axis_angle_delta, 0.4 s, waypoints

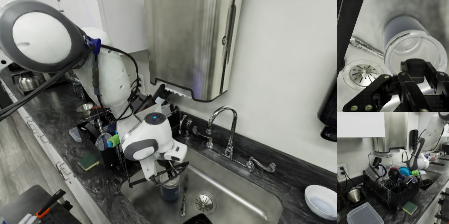R 522 -185 -15, 20 -4 -98, 58 81 9, 30. Camera 77 -467 618, 73 47 -50, 53 -85 -3

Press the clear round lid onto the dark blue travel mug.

position: -0.4 0.0 -0.4; rotation: 0.40 0.04 -0.92 0.6; gripper: 0.0
